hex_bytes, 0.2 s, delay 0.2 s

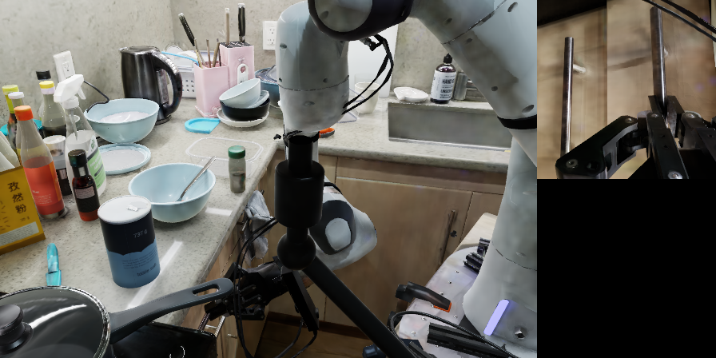R -106 608 589, -89 35 -29, -40 -91 11, 12. Camera 523, 0 48 88, 100 0 0

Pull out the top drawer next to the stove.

8B76E26C59567F38BBFEC
